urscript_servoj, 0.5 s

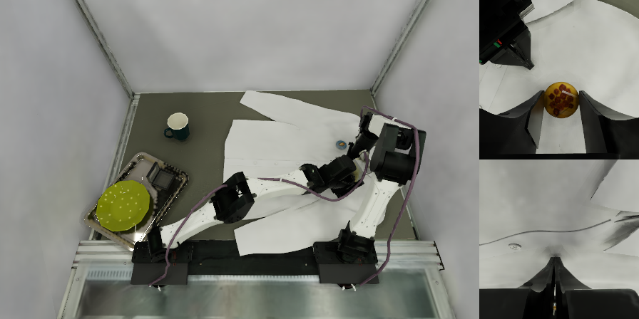R joints -16 120 80 -59 -3 12, 303 -375 14, -13 10 -99, -47 -88 -3, 0. L joints -71 153 136 -19 -1 -1, 229 -340 66, 28 -76 -59, -94 -35 0, 42. Camera -176 13 949, 50 3 -86, 1 -100 -3
servoj([-0.2829, 2.1018, 1.4012, -1.0253, -0.0586, 0.2020]) # right
rq_move(255) # right
servoj([-1.2440, 2.6765, 2.3725, -0.3332, -0.0196, -0.0136]) # left
rq_move(130) # left

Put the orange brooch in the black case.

servoj([-0.2882, 2.1148, 1.3894, -1.0346, -0.0386, 0.2002]) # right
servoj([-1.2403, 2.6884, 2.3763, -0.2997, -0.0277, -0.0102]) # left
rq_move(255) # left
